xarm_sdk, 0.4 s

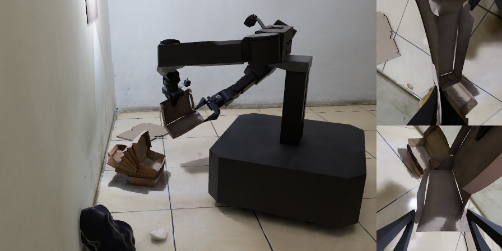R 378 -165 256, 65 58 -49, 74 -30 60, 81. L 477 -44 334, 5 -29 -95, -85 49 -20, 1. Camera -285 1665 903, 35 -87 -34, -93 -37 0
right.set_servo_cartesian([377.6, -165.0, 256.0, 129.1, -38.8, 105.2])
right.set_gripper_position(685)
left.set_servo_cartesian([476.7, -43.8, 333.8, -168.3, -13.0, -122.7])
left.set_gripper_position(9)

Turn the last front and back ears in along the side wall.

right.set_servo_cartesian([392.2, -157.6, 252.5, 129.2, -38.7, 105.0])
right.set_gripper_position(436)
left.set_servo_cartesian([476.5, -43.7, 333.7, -168.3, -13.0, -122.8])
left.set_gripper_position(3)
